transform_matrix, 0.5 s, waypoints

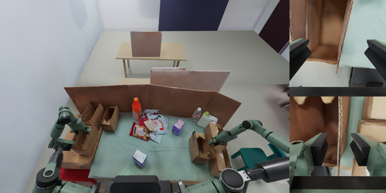R 348 -573 199, 3 28 -96, -11 -95 -28, 36. L 414 457 270, 1 0 -100, 4 -100 1, 75. Camera -77 -31 1254, 67 0 -75, -1 -100 -1
right matrix: 0.994 -0.110 0.029 0.348 -0.114 -0.953 0.282 -0.573 -0.004 -0.283 -0.959 0.199; gripper: 0.036
left matrix: 0.999 0.036 0.014 0.414 0.036 -0.999 -0.005 0.457 0.014 0.005 -1.000 0.270; gripper: 0.075

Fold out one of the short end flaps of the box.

right matrix: 0.993 -0.122 0.001 0.349 -0.122 -0.992 0.012 -0.568 -0.001 -0.012 -1.000 0.223; gripper: 0.045
left matrix: 0.999 0.036 0.015 0.412 0.036 -0.999 -0.004 0.455 0.015 0.004 -1.000 0.269
